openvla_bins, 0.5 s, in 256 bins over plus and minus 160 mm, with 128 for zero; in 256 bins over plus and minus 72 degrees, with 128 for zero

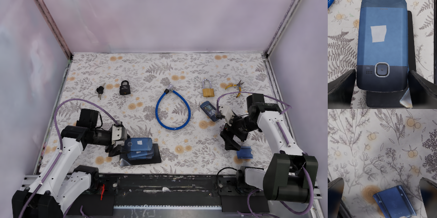R 276 126 915, -48 36 80, 44 -68 58, 85. L -146 141 880, 87 18 46, 5 89 -45, 57. Camera 950, -2 -50 -86

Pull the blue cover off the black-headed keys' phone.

66 89 126 111 120 195 254 165 60 148 180 126 123 50
